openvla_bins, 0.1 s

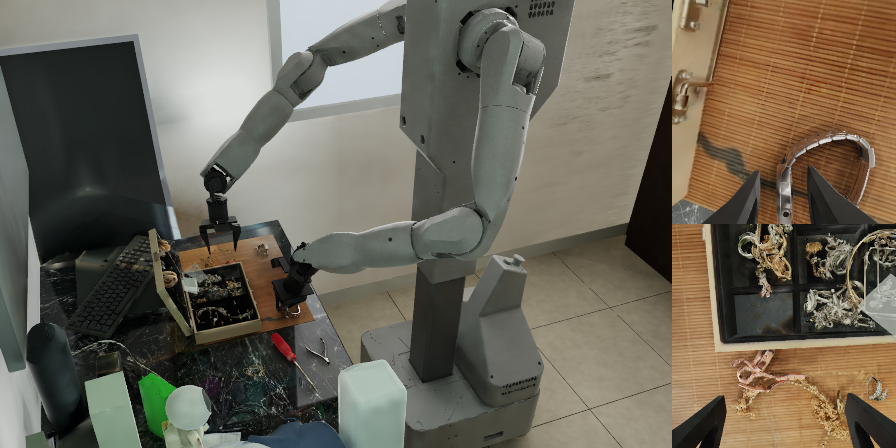R -341 75 2063, 7 96 27, -97 13 -22, 73. L -147 229 1918, -35 66 67, 82 -13 55, 29. Base. Camera 1304, 0 -83 -56

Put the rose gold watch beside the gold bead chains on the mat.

130 131 132 129 128 127 209 128 128 128 128 128 128 85 128 128 128
